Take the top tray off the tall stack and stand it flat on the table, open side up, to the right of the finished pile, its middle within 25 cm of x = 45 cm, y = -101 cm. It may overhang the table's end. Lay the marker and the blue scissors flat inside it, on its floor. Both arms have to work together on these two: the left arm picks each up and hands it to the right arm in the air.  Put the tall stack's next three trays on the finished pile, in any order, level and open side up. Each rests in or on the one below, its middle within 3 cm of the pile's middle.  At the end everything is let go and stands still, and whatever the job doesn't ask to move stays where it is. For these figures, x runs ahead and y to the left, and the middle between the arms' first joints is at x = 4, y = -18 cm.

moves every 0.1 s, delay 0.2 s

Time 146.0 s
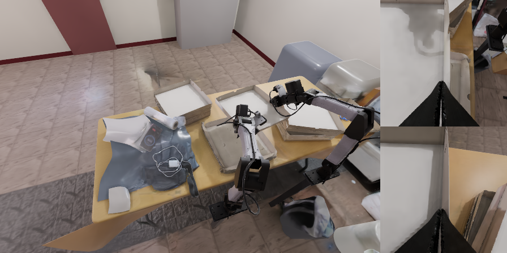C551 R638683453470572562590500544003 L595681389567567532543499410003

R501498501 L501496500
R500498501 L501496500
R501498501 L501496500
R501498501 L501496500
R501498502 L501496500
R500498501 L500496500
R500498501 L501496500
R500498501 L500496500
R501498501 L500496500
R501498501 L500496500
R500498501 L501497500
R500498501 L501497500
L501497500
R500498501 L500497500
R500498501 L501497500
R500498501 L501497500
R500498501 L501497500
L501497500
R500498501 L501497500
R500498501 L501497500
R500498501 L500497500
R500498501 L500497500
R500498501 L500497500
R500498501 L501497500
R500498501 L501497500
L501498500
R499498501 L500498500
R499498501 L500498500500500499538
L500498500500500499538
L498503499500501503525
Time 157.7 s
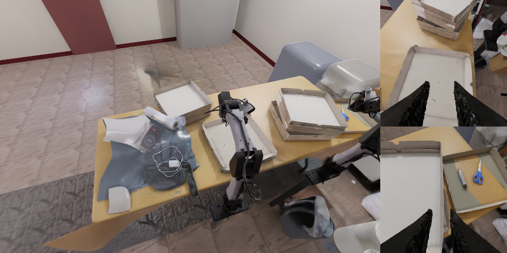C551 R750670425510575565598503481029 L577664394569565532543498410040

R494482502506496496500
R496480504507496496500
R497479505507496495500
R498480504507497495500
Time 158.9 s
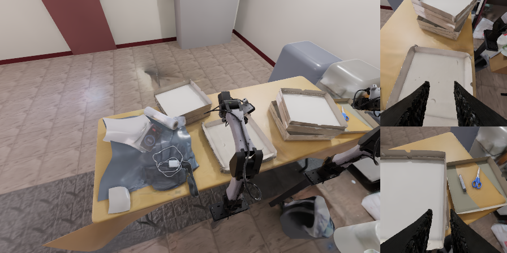C551 R748664424509572569599501486029 L577664394569565532543498410040

R501503500
R500503500
R500503500
R500503500
R500503500
R500503500
R500503500
R500503500
R501503500
R501503500
R500503500
R500503500
R500503500
R500503500
R500503500
R500502500
R500502499
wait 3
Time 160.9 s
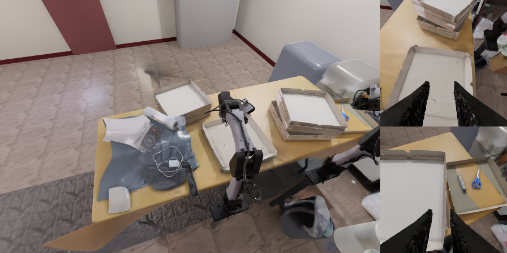C551 R748665424509572569599501486029 L577664394569565532543498410040

done
